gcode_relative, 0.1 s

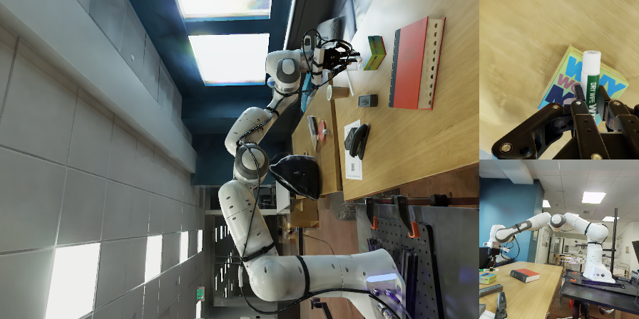R 763 161 97, 2 -4 -100, -65 76 -4, 18. Camera 208 -823 499, 16 99 5, 0 5 -100

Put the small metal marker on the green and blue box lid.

G91 G1 X0.8 Y-0.3 Z-3.5 A0.0 B0.0 C0.0 S0.0
